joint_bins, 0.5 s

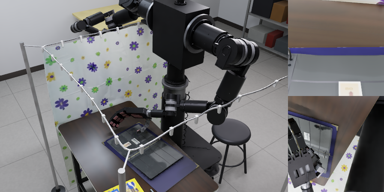R joints 126 -34 48 78 -88 135 151, 171 -556 351, -1 -2 -100, -66 75 -1, 117, tips -37 85 167, 69 210 227, 65 238 202, 64 257 169. L joints 71 94 146 65 116 11 105, 351 14 84, -5 -29 -96, -92 38 -7, 117, tips -31 -93 163, 57 -217 210, 49 -244 186, 45 -261 153. Camera 1128 1295 1386, -46 -68 -56, -83 56 0

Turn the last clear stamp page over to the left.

128 128 128 128 128 128 128 255 128 128 128 128 128 128 128 128 128 128 128 128 132 134 164 101 149 68 122 244 128 128 128 128 128 128 128 128 128 128 128 128
